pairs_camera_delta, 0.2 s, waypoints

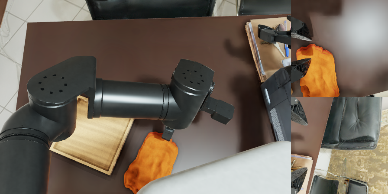R 373 -226 753, -27 -52 81, 94 -31 11, 92. L 73 111 804, -14 61 78, -38 69 -61, 41. Camera 831, 0 -33 -94

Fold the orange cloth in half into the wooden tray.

L: position x=+0 y=+4 z=+4 rotation rx=-0.1 ry=+0.0 rz=+0.0 grip=-1
